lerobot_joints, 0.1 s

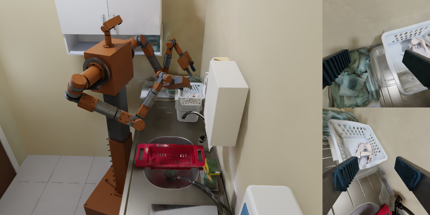R joints 148 -108 -130 -84 32 81 -28, 443 202 459, 42 68 -60, 89 -18 42, 62. L joints -112 -76 76 -146 -22 133 -5, 412 512 428, 58 0 -81, 0 -100 0, 88. Camera 785 -1243 1306, -28 78 -56, 94 34 0
{"right_j1.pos": 148.3, "right_j2.pos": -108.2, "right_j3.pos": -129.9, "right_j4.pos": -83.9, "right_j5.pos": 32.1, "right_j6.pos": 81.3, "right_j7.pos": -28.2, "right_grip.pos": 71, "left_j1.pos": -111.7, "left_j2.pos": -75.9, "left_j3.pos": 76.2, "left_j4.pos": -145.5, "left_j5.pos": -22.4, "left_j6.pos": 132.8, "left_j7.pos": -5.0, "left_grip.pos": 100}

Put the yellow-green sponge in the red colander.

{"right_j1.pos": 144.7, "right_j2.pos": -100.0, "right_j3.pos": -132.3, "right_j4.pos": -97.7, "right_j5.pos": 28.6, "right_j6.pos": 83.3, "right_j7.pos": -35.3, "right_grip.pos": 65, "left_j1.pos": -111.7, "left_j2.pos": -75.9, "left_j3.pos": 76.2, "left_j4.pos": -145.5, "left_j5.pos": -22.4, "left_j6.pos": 132.8, "left_j7.pos": -5.0, "left_grip.pos": 100}
